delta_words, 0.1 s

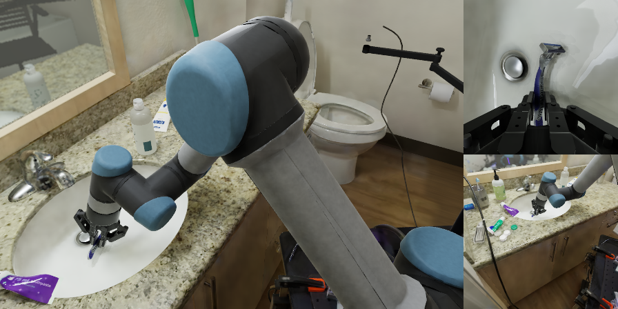R -336 738 589, -33 94 5, 93 34 -16, 12. Camera 631, 0 62 79, 100 0 0

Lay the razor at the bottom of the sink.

R right 0 tipaway 0 open 22
